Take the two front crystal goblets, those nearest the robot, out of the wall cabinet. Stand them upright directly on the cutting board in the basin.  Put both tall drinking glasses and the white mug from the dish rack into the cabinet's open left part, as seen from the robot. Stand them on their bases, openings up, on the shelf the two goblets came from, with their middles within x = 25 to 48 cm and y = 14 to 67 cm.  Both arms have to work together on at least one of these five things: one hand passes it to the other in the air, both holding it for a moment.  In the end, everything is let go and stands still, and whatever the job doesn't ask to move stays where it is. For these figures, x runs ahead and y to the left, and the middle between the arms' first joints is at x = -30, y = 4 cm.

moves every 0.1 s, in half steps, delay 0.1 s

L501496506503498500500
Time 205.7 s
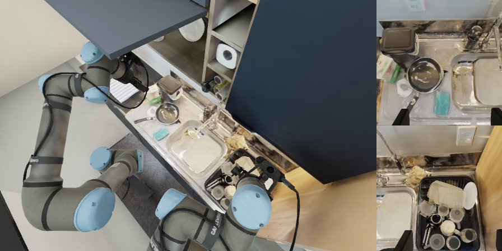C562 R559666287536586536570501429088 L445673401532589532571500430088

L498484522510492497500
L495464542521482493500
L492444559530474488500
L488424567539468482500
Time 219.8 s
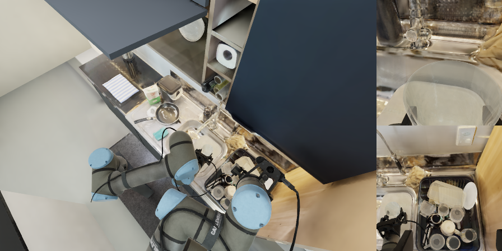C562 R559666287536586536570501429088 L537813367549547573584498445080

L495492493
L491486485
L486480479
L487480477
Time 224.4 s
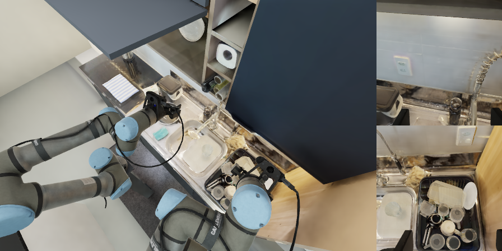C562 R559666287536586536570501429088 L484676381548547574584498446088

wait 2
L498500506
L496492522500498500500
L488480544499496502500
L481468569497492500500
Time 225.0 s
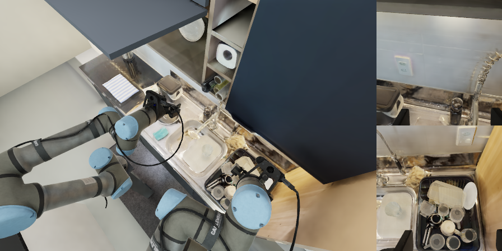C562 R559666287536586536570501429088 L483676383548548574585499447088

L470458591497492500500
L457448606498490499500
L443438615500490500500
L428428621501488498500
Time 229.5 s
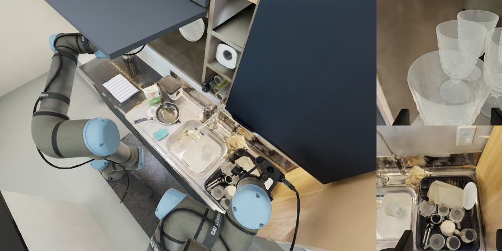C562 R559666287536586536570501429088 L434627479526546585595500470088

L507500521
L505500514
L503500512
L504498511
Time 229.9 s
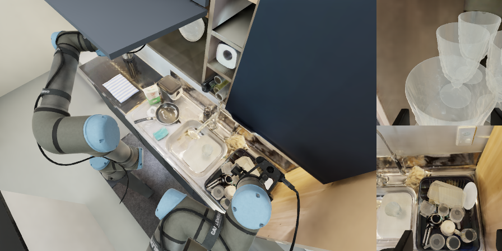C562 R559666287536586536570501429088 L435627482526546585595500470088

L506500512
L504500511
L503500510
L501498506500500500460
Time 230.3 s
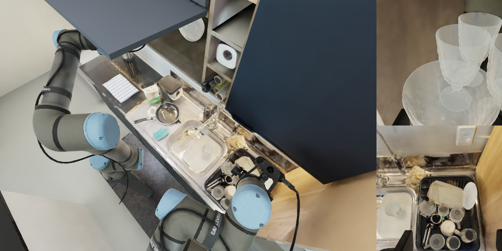C562 R559666287536586536570501429088 L435627483526546585595500470088

L502498501500500500460
L500500500500500500460
L500500500500500500460
L500500500500500500460
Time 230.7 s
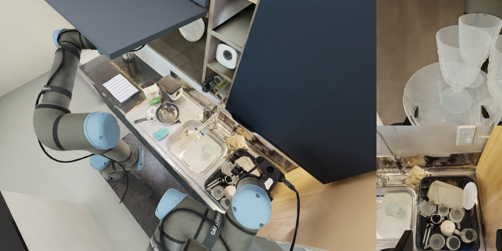C562 R559666287536586536570501429088 L436627484526546585595500470070

L500500500500500500460
L500500500500500500460
hold
L500490497504500498490
L498482496507500498490
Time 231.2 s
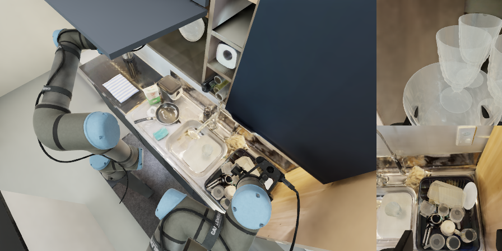C562 R559666287536586536570501429088 L436627484527546585595500470070

L499474494511500496490
L498474493510500497490
L499484494507500498490
L498492496
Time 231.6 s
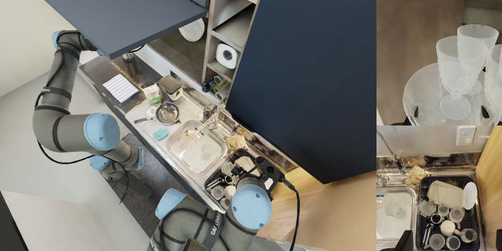C562 R559666287536586536570501429088 L435623483527541587595500470070

hold
hold
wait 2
L499498492504498501490
L499494466509492505490
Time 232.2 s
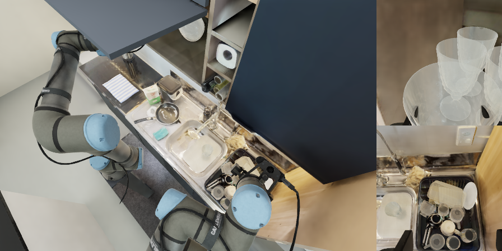C562 R559666287536586536570501429088 L435622483527540587595500470070

L497488429518486506490
L492480390525480507490
L484480358533474506490
L471482333539470502490
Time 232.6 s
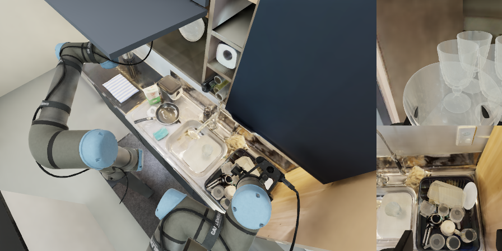C562 R559666287536586536570501429088 L434620469517530594598506480070

L460490318540468498490
L447498311541468494490
L443510320537470491490
L441518339534476489490
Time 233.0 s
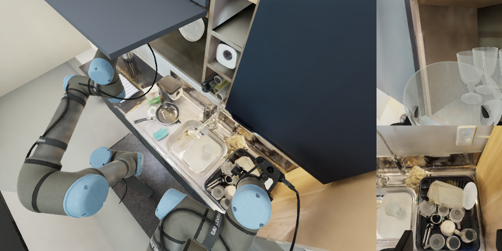C562 R559666287536586536570501429088 L426619436498505600600507502070

L449520374526482490490
L466516417516488492490
L487508465507494495490
L496502492
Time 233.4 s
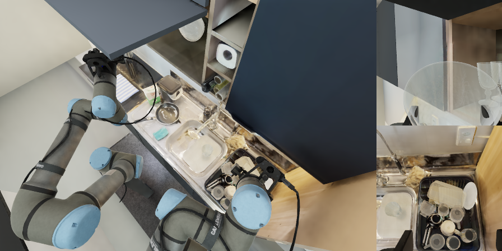C562 R559666287536586536570501429088 L418622415487491599599500513070

hold
hold
hold
L505508507
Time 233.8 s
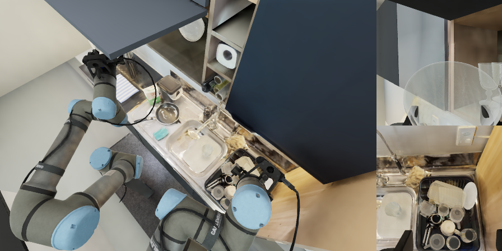C562 R559666287536586536570501429088 L418622414486490599599500514070

L520528520495504496490
L543562539487508490490
L568600553480512487490
L594634561474514485490
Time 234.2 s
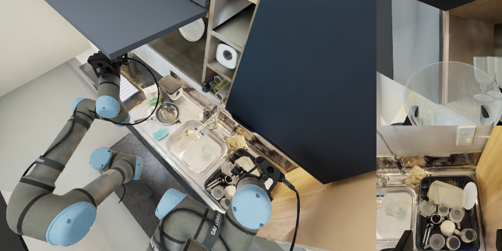C562 R559666287536586536570501429088 L423629419489495599599496511070

L616666556470516484490
L639694543465516483490
L654718517463516486490
L662736487462514490490
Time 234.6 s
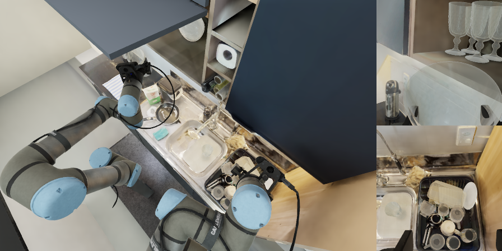C562 R559666287536586536570501429088 L445659428499516599599487503070

L661748453462514496490
L651754420464512500490
L632750390469512504490
L606740367474510507490
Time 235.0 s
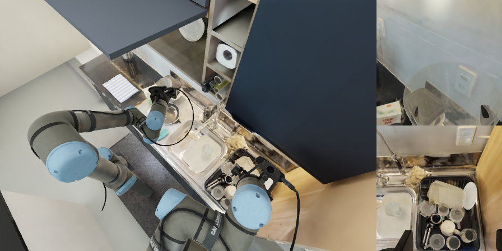C562 R559666287536586536570501429088 L473704418508538592599485497070

L576724354479510511490
L549702350485508513490
L522678355489508514490
L502650367495508513490
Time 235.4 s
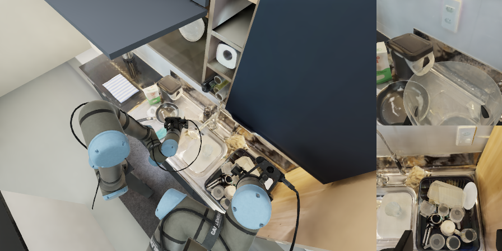C562 R559666287536586536570501429088 L487744392511550586599491493070

L490622386497508513490
L483596408500508510490
L482568432501506508490
L485540460
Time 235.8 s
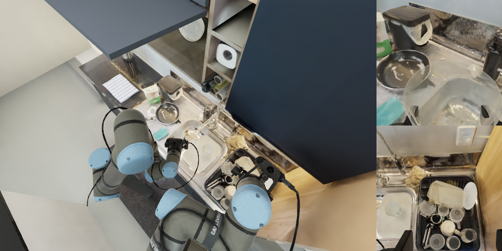C562 R559666287536586536570501429088 L486766372511553584599498488070

L494516482
L497504498
hold
hold
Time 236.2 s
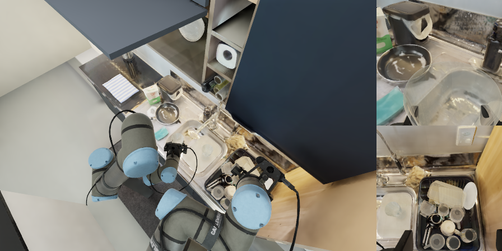C562 R559666287536586536570501429088 L485769369511552584599499487070

hold
L502508501499502502490
L513526505493506502490
L533550510486514502490
L552574515482522501490
L564588519480530500490
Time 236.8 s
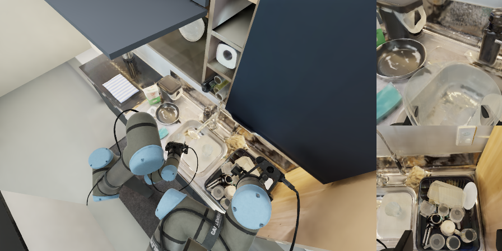C562 R559666287536586536570501429088 L489777370517558579598499480070

L572598521481538498490
L578596523485544496490
L578592520492552494490
L572578518499554492490
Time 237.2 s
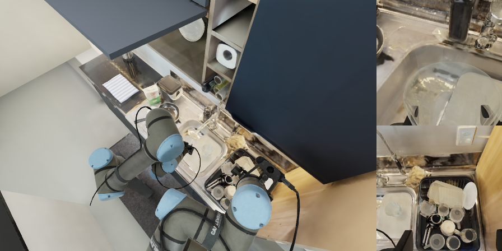C562 R559666287536586536570501429088 L503794374538565566589494455070

L563564514506556489490
L552550508514556488490
L537538501520552488490
L524526496523546487490
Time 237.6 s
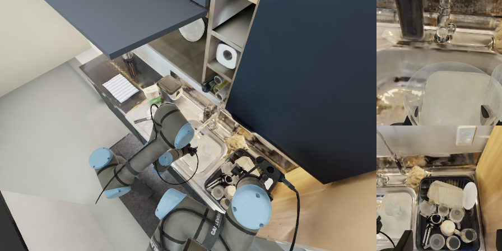C562 R559666287536586536570501429088 L513804376563557552567493426070

L515516491523538490490
L507510491519530492490
L503506492514518495490
L500502497505508497490
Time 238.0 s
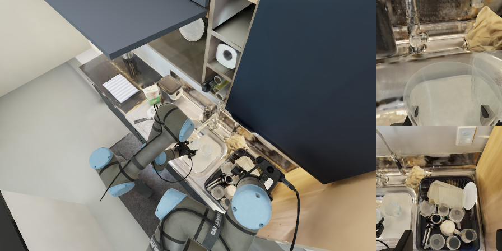C562 R559666287536586536570501429088 L515807374576547544551499414070

hold
hold
hold
hold
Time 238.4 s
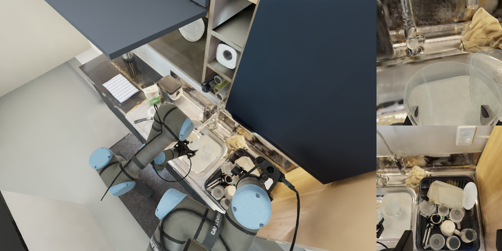C562 R559666287536586536570501429088 L515807374577546544550500413070

R502504501
R507516508496494499500
R512534517491488498500
R517556526485480496500
R522574530482476496500
R525590533481470495500
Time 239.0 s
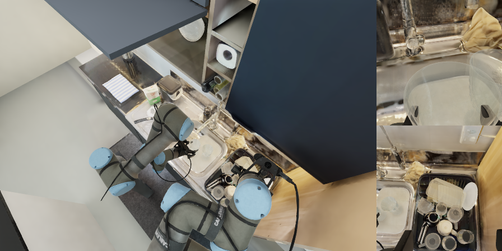C562 R561673291534588534576496435088 L515807374577546544550500413070

R528606532478464496500
R527620531475460496500
R526634525471456498500
R524644519471454498500
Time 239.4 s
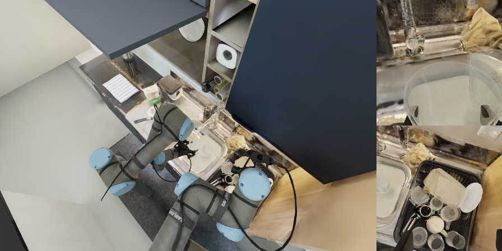C562 R566693296529591528588485455088 L515807374577546544550500413070

R521652509473450499500
R514658498473448502500
R507658488473446502500
R502660478473444505500
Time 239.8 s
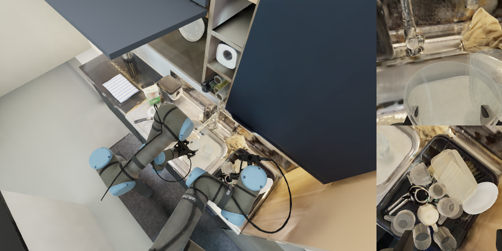C562 R570724298521596519598480493088 L515807374577546544550500413070

R496654469476446504500
R488648460478446508500
R482638455481448508500
R478628450483450509500
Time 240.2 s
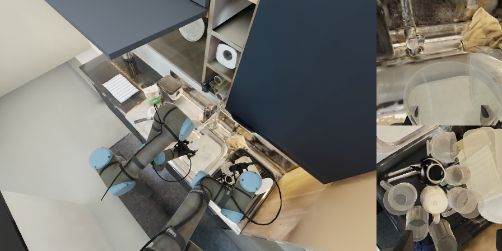C562 R569748292513598511595484525088 L515807374577546544550500413070

R474616446483454509500
R471600447485458509500
R471586449488464509500
R475572455491468508500
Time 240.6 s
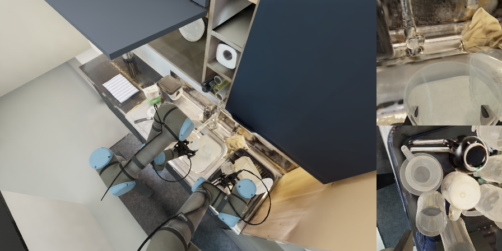C562 R564769283505600504585494553088 L515807374577546544550500413070

R477558461494474508500
R482542471495480506500
R488524483498490503500
R495510493
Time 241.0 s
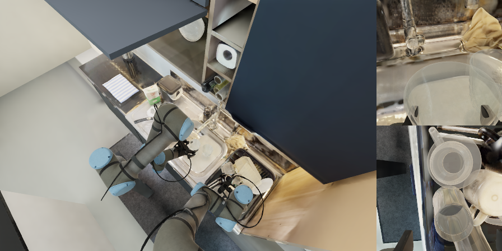C562 R560778277501600500575499566088 L515807374577546544550500413070

R498502496
hold
hold
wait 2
R504510501500500500482 L500504500
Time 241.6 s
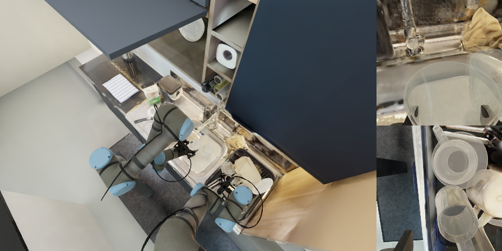C562 R560779276500600500575500566088 L515807374577546544550500413070

R510520503500500500482 L500510500
R513528503500500500483 L502512501
R515526504 L502512501498500499490
R510526503 L502512501
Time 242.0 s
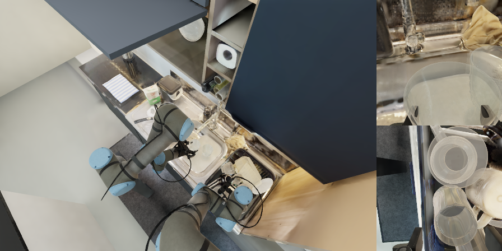C562 R561783276500600500575500566070 L515808374577547544550499413070

R506528502 L502514501
R502532501 L502514501
R500534500 L500514500
R500526500 L500512500
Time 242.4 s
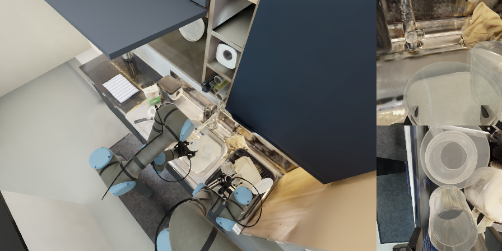C562 R562788277500600500575499566070 L515811374577547544550499413070

R500518500 L502508501
R498514499 L502504501
R498516499
R498510499 L500502500
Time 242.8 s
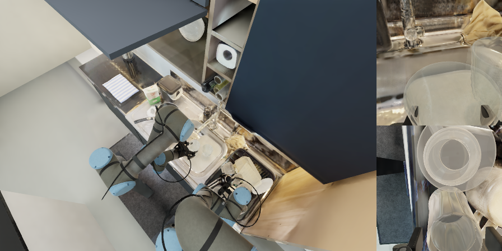C562 R562791276500600500575499566070 L515812374577547544550499413070

R500506500
R500502500499500502460 L502502501499500502518
R500500500499500502460 L502502501499500502518
R500500500500500500460 L502500501499500502518
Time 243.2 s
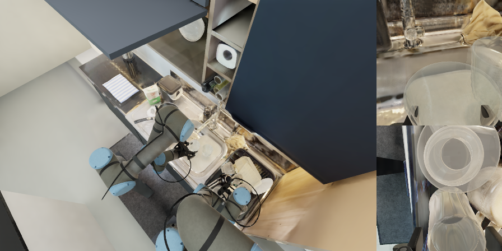C562 R562792276500600500575500566063 L515812374577547544550499413072

R499500502500500500460 L500498500500500500514
R500500503500500500460 L497498498
R500500500500500500460 L495498496
L494500495
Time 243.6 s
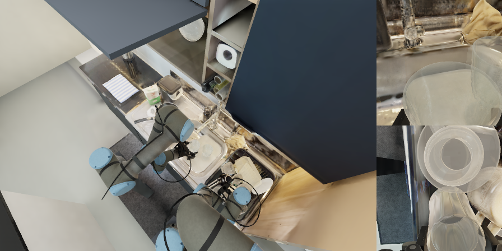C562 R562792276500600500575500566057 L515812374577547543550499413088

R500500500 L492502497
R500494500 L491502495
R500488500 L491502495
R502478501 L492502494
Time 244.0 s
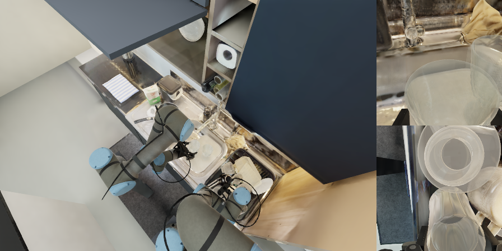C562 R562792276500600500575500566057 L514812374577547544550499413088

R502474501 L494502495
R502470501 L492500494
R502470501 L491502495
R502468501 L491502495
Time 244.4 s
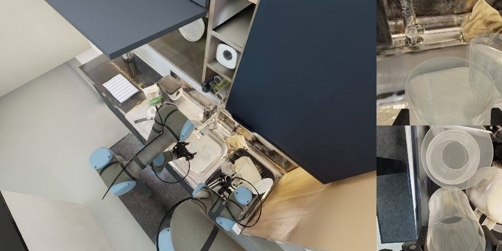C562 R562787276500600500575500566057 L512812373577547544550499413088

R502468501 L492502497
R502466501 L492500494
R502466501 L491502495
R502466501 L486494492
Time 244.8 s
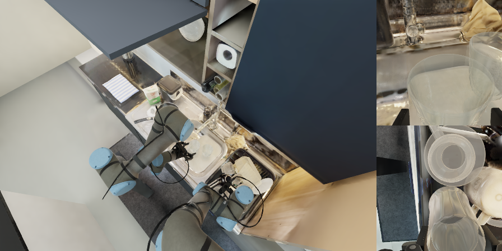C562 R562782276500600500575500566057 L511812372577547544550499413088

R502466501 L483488489
R502466501 L478482486
R502466501 L479482488
R502466501 L477482487
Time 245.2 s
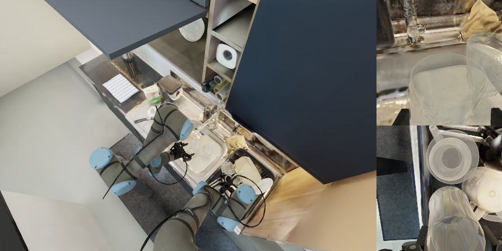C562 R562776276500600500575500566057 L508810370577547544550499413088

R502466501 L477482487
R502466501 L478482486
R502468501 L477482487
R502466501 L477482487
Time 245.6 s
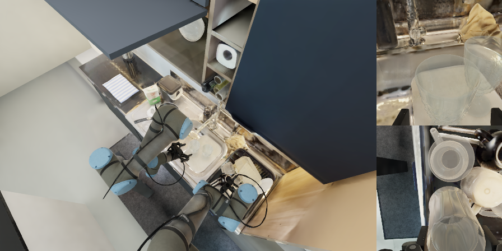C562 R562769276500600500575500566057 L503806367577547544550499413088

R502466501 L477482487
R502466501 L480484487
R502466501 L478484486
R502478501 L486490492
